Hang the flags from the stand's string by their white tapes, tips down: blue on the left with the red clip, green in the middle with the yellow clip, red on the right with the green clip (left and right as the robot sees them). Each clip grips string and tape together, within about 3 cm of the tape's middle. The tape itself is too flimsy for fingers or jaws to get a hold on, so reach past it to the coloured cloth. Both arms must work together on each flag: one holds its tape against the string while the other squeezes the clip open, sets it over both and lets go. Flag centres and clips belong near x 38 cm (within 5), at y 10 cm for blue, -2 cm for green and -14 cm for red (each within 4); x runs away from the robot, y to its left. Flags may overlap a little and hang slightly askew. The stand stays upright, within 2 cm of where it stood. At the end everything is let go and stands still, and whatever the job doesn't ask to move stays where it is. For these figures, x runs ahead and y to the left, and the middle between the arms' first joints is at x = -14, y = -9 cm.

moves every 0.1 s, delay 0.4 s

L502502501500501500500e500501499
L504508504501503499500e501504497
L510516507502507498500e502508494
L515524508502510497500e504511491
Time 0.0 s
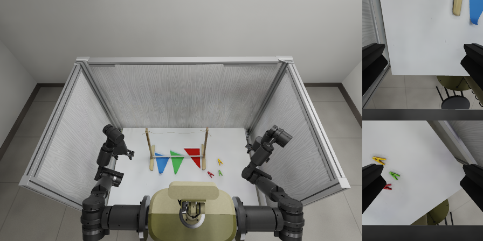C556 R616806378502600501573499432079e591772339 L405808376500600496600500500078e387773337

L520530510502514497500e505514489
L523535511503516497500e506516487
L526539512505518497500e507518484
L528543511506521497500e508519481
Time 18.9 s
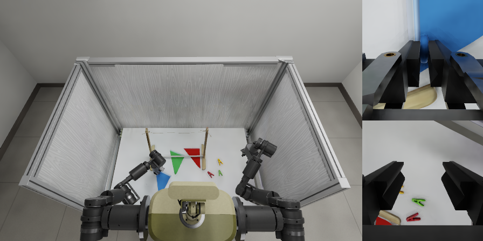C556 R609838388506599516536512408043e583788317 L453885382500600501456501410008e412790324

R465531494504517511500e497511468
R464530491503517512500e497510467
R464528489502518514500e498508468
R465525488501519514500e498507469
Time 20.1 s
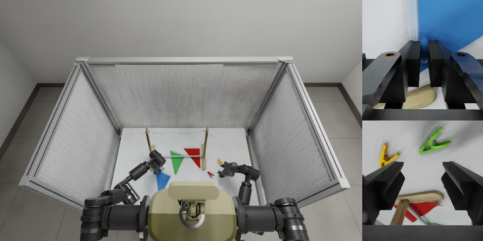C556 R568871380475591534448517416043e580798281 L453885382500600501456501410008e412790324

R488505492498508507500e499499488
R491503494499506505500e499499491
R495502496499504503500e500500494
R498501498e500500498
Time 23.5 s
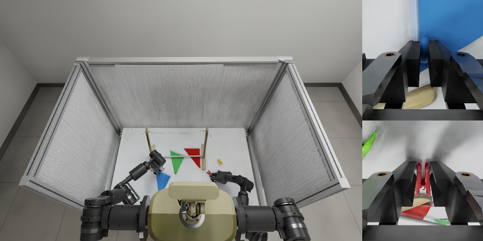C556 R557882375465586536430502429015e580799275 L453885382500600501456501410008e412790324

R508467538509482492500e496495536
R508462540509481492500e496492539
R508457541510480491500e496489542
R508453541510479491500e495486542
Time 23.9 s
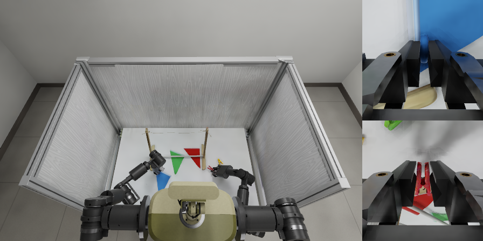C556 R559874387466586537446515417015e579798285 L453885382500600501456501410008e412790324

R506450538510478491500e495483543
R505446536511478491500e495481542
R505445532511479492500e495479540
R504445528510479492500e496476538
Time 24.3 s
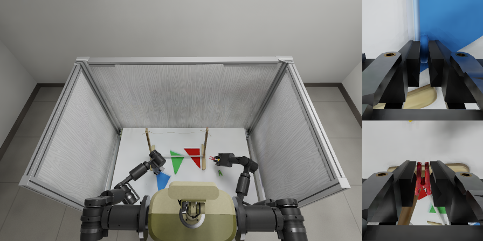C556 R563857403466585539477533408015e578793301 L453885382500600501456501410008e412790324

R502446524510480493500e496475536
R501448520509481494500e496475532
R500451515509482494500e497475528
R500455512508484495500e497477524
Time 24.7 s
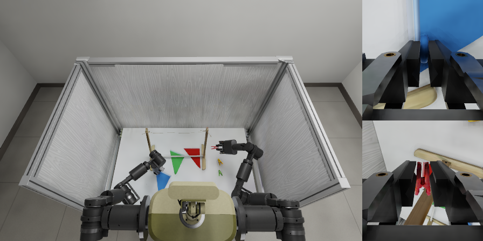C556 R565834416464584541514548413015e576785317 L453885382500600501456501410008e412790324

R499462509507487496500e497479520
R499468507506490497500e497483515
R499477504504492498500e499487511
R500487502502495499500e500492507
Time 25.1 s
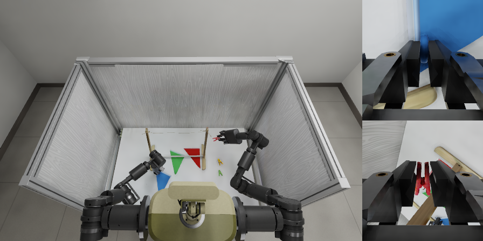C556 R566814423461582541541556428015e575775329 L453885382500600501456501410008e412790324

R500495501e499497502
hold
hold
hold
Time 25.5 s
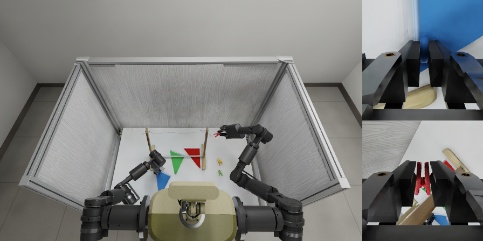C556 R565804425458581542551559437015e574770334 L453885382500600501456501410008e412790324

hold
R496498501501499500500e499500499
R487492505504494499500e499498500
R475485510508488499500e500496503
R462477513512482500500e500494504
R450470514515478500500e501492506
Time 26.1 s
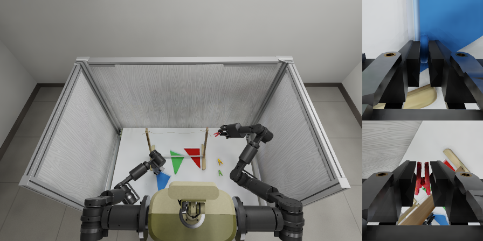C556 R565804425458581541551559437015e574769335 L453885382500600501456501410008e412790324

R441464512518474500500e501491507
R434460507520471500500e502489508
R429458501522469500500e502488509
R426457494523468501500e502487509
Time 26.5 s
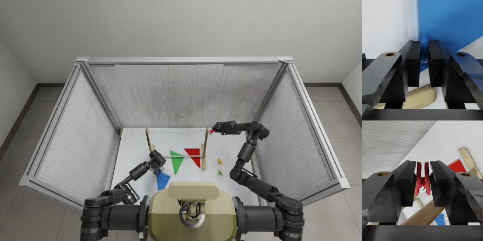C556 R549795429448574542565566463015e574766337 L453885382500600501456501410008e412790324

R426459487523468502500e502486509
R429461481524469502500e503485509
R434465475523470503500e503485509
R440470472521472503500e504484509
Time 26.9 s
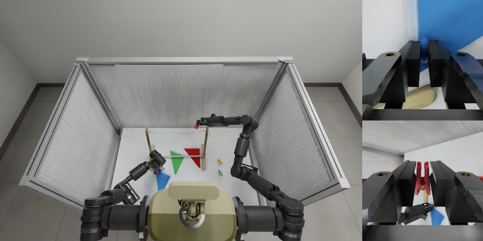C556 R519778430430562536570569518015e575762340 L453885382500600501456501410008e412790324

R447474472520475504500e504484509
R455479473519477505500e504485508
R463484476517480504500e504484508
R469488480515484504500e504485507
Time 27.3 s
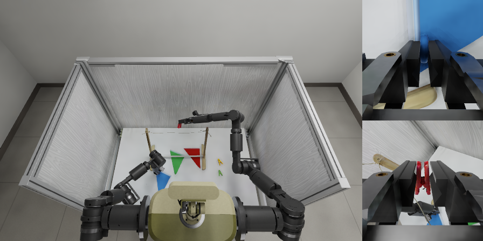C556 R491763420415549519548555568015e576755344 L453885382500600501456501410008e412790324

R476491485513487504500e504487506
R482495490511489504500e504487506
R487496495510492503500e504488505
R491498498508495503500e504491504
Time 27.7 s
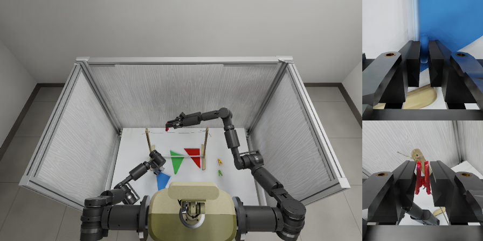C556 R474756409409541504520535591015e577749347 L453885382500600501456501410008e412790324

R494499500507496502500e503493503
R497500502505498501500e501494502
R499499502e501496501
R500500500e500498501
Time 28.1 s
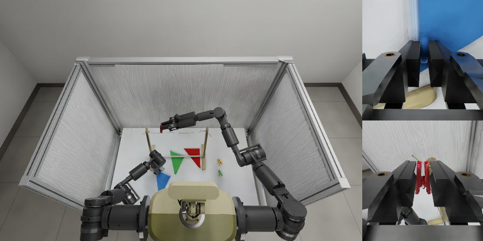C556 R468755406407536498506521598015e579745349 L453885382500600501456501410008e412790324

hold
hold
hold
hold
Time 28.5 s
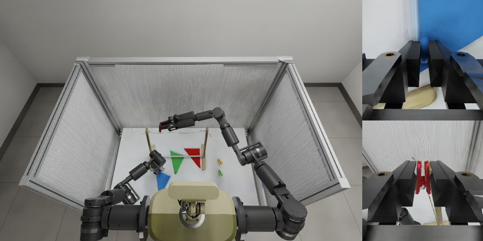C556 R467755407407536498504517598015e580743350 L453885382500600501456501410008e412790324

L500498500505500500492
L500496500510500500492
L499497497512500500492
L499496497513500500492
L499496497514501500492
L499496497514501500492
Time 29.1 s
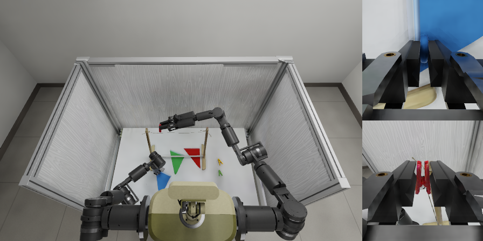C556 R467755407407535498504517598015e580743350 L453884382500600507456507410008e409792319

L499496496513500500492
L499496496513500500492
L500496496514501499492
L500496496514501499492e496508458
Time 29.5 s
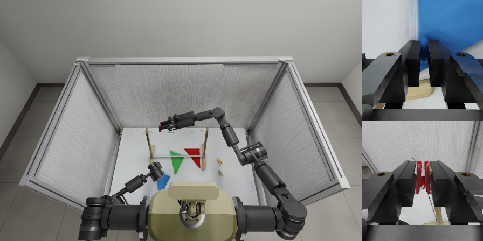C556 R467755407407535498504517598015e580743350 L453882381501596528456525414008e403798307

L499496496514500500492e501507457
L500495495514500500492
L500495495513500500492
L500496495512500500492
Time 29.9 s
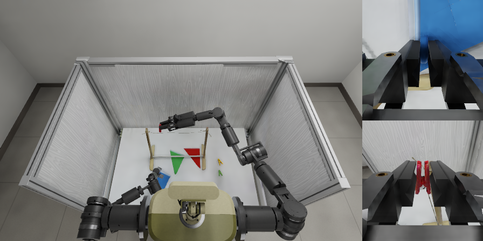C556 R467755407407535498504517598015e580743350 L452880380502588547457543421008e399801293

L501486498505498500492
L502476500499495499492e520503489
L504468503498492498492e528503493
L504467502497491498492
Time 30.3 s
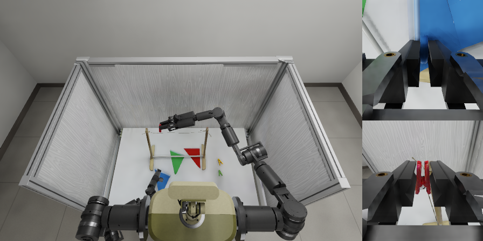C556 R467755407407535498504517598015e580743350 L452878379502577563458558430008e399803280

L504465504497491498492
L504464505498491498492
L504465506498492498492
L504464507497492498492
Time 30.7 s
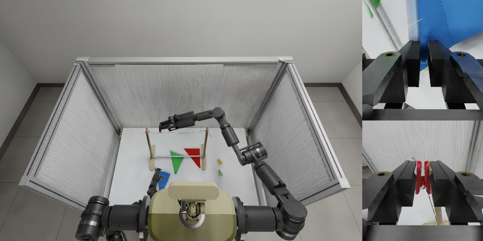C556 R467755407407535498504517598015e580743350 L453866379497579561466557425008e406804277

L503464507497492497492
L503464507498492497492
L503464507498492497492
L503463508499492497492e517492532
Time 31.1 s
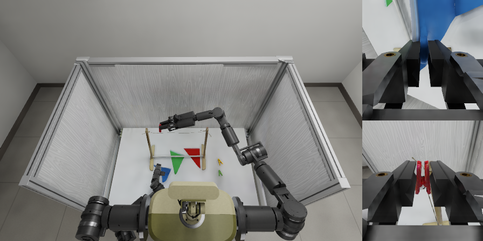C556 R467755407407535498504517598015e580743350 L454851381491582557477554419008e418803281

L503463508499493497492e512491536
L502463508499494497492
L502463508499493497492
L502463507499493497492e512485536
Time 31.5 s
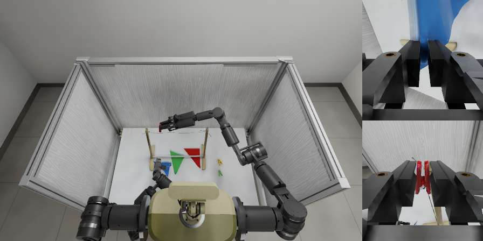C556 R467755407407535498504517598015e580743350 L455836384488584553489552415008e429801291

L502462507499494496492e506483540
L501462507499495496492
L502462507499495496492
L501462506499495496492e507478535
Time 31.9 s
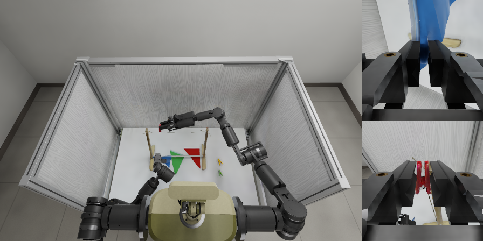C556 R467755407407535498504517598015e580743350 L456821386487585550500551414008e436795304

L501462506499495496492e502475538
L499462508499496497492
L499462508499497499492
L499461508499497502492
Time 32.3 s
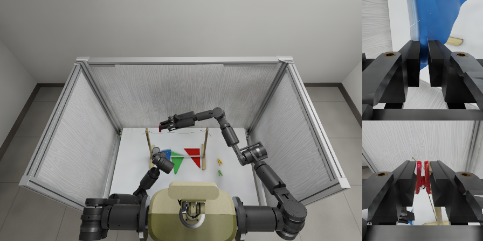C556 R467755407407535498504517598015e580743350 L457806389488587547510549413008e441787318

L498461509502499504492
L497462509503502506492
L498467508504502506492
L498470508505502505492
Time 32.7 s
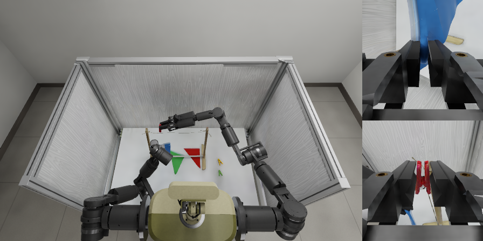C556 R467755407407535498504517598015e580743350 L456790392486588545515547413008e442776332

L498477507504501504492
L498482506503501503492e494485513
L499490503e494491509
L499497501
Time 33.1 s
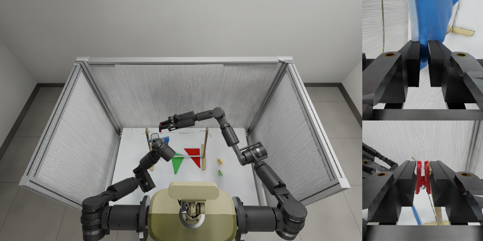C556 R467755407407535498504517598015e580743350 L455776395481584550510553416008e442765342

hold
hold
hold
hold
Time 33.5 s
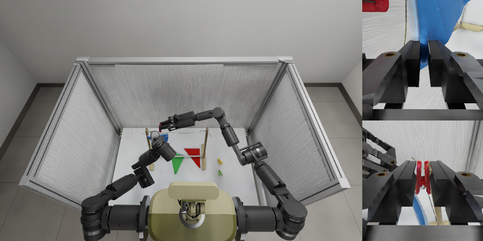C556 R467755407407535498504517598015e580743350 L454771397479582553507555417008e441761345

hold
hold
hold
hold
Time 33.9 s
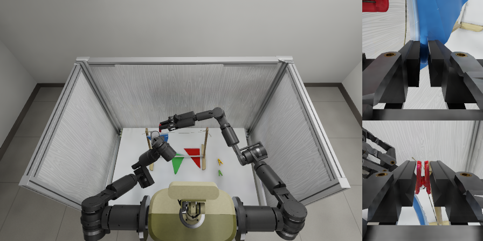C556 R467755407407535498504517598015e580743350 L454771397479582553507555417008e441761345

hold
hold
hold
hold
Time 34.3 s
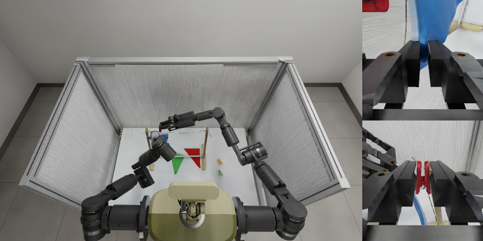C556 R467755407407535498504517598015e580743350 L454771397479582553507555417008e441761345

hold
hold
hold
hold
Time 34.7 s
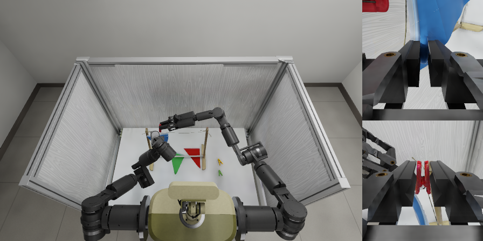C556 R467755407407535498504517598015e580743350 L454771397479582553507555417008e441761345

hold
hold
hold
hold
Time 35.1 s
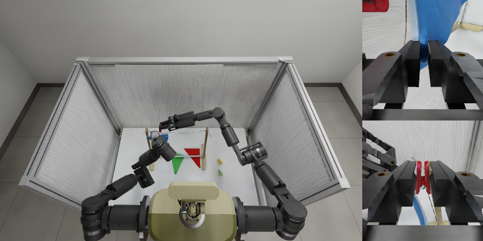C556 R467755407407535498504517598015e580743350 L454771397479582553507555417008e441761345

hold
hold
hold
hold
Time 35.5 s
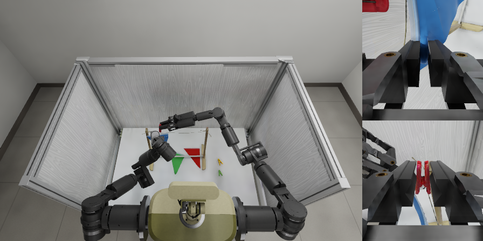C556 R467755407407535498504517598015e580743350 L454771397479582553507555417008e441761345

hold
R498501502 L500500503
R497501503 L500501505
R497501502 L500501505
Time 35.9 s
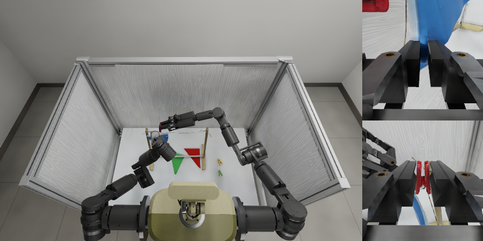C556 R467755407407535498504517598015e580743350 L454771397479582553507555417008e440761345

R498501502 L499500505
R498502502 L500500504e490495507
R499501501 L500501504e489495507
R499501500 L499501504
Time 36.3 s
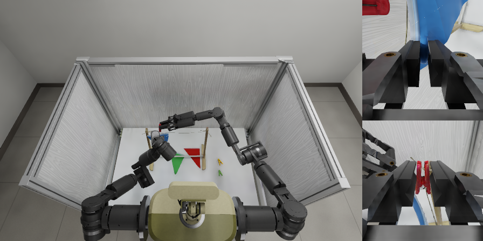C556 R466755408406535498504517598015e579742350 L455771398479582553507555417008e440761346

R499502501 L499500504
Re503494502 L500500503
Re503495502 L500501503
R500500500 L500501502e490495506
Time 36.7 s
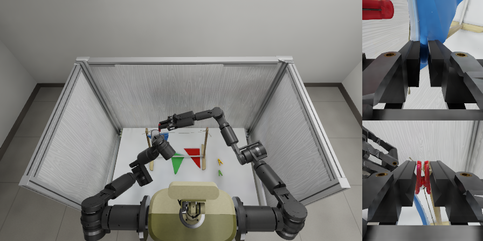C556 R466756408406535498504517598015e579741350 L454772399479582553507555417008e437760347

R500501501 L499500502e489494507
R500501500 L499500503
R500501500 L500500502
R500502500 L500500501
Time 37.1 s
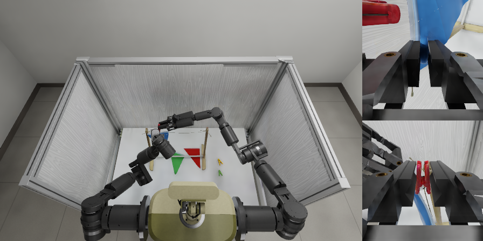C556 R465756408406535498504517598015e579740350 L454772401479582552508555417008e436759348

R500503500 L500500501e493495505
R500503500 L500500502e491494506
R500502500 L499500502
R500502500
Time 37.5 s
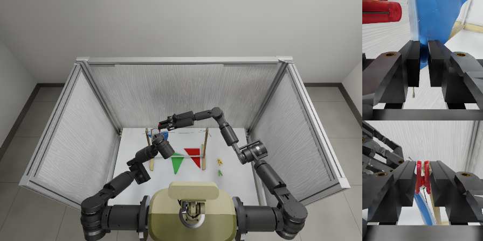C556 R465756409407536498504517598015e579740350 L454772401479582553507555417008e433758349

R500503500 L500500501
R500502500
Re503496502 Le494495504
Re502496502 Le494495504
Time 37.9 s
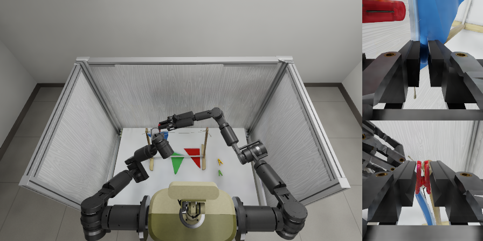C556 R465757409407535498504517598015e579740350 L454772402479582553507555417008e431757351

hold
hold
hold
hold
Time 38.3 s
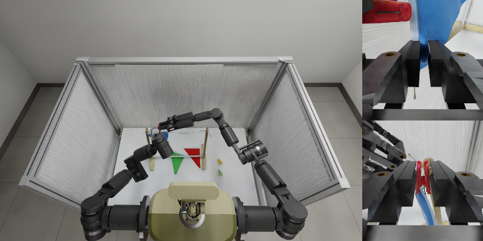C556 R465758409406535498504517598015e580740350 L454772402479582552507555417008e430756351

hold
hold
hold
hold
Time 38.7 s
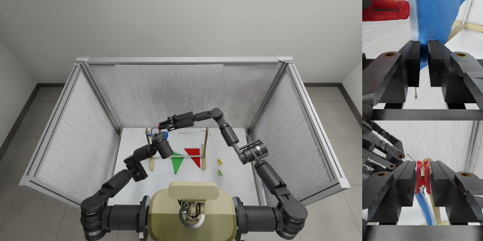C556 R465758409407535498504517598015e580740350 L454772402479582553507555417008e430756351

hold
hold
hold
hold
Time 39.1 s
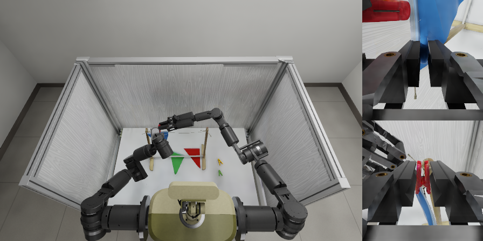C556 R465758408406535498504517598015e580740350 L454772402479582553507555417008e430756352

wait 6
R500502500
R500502500
R500502500
R500502500
R500503500
R499503499
R499502499
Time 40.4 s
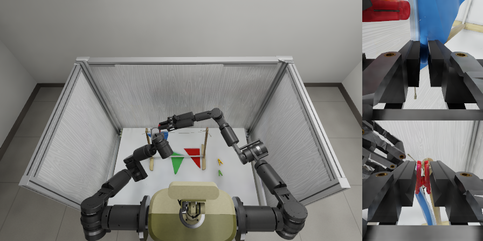C556 R465758409407535498504517599015e580740350 L454772402479582552507555417008e430756352

R500502500
R500503500
R500503500
R500502500
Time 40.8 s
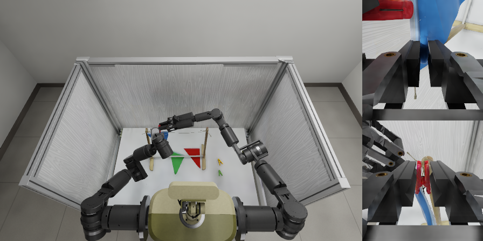C556 R465760409407536498504517598015e580741350 L454772402479582553507555417008e430756352

R500502500
R500502500
R500503500e502496501
R500503500e502496501
